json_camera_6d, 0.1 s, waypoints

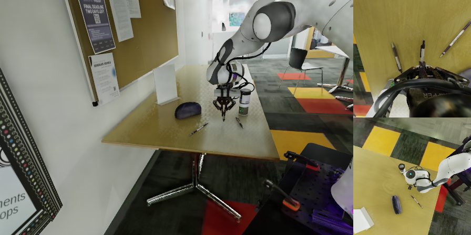R 280 -20 1124, 7 90 44, -98 -3 20, 9. Camera 563, -6 -89 -45
{"arm": {"position": [0.280, -0.020, 1.124], "rotation": [-0.196, 0.445, -0.874, -0.978, -0.029, 0.205], "gripper": 0.009}}

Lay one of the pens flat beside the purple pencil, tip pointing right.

{"arm": {"position": [0.205, 0.007, 1.079], "rotation": [-0.510, 0.415, -0.754, -0.858, -0.180, 0.481], "gripper": 0.000}}
